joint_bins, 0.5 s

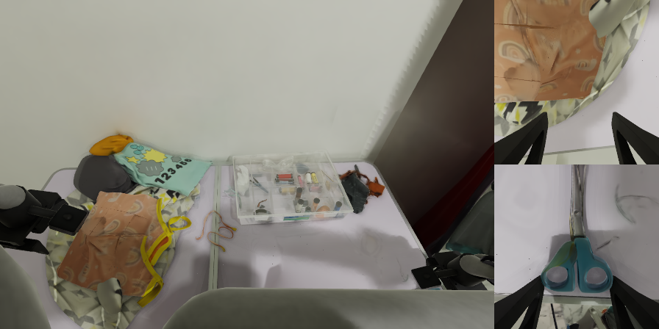R joints -18 87 -60 -100 -19 1 -32, 277 -428 12, 0 1 -100, 99 12 1, 57. L joints -79 88 -103 -92 -5 -13 -46, 303 456 198, 1 0 -100, -99 13 -1, 55. Torso joints 645. Base. Camera 65 61 665, 70 0 -72, 1 -100 1

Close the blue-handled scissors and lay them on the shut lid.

128 132 126 122 129 128 128 46 128 128 128 128 128 128 128 159 128 128 128 128
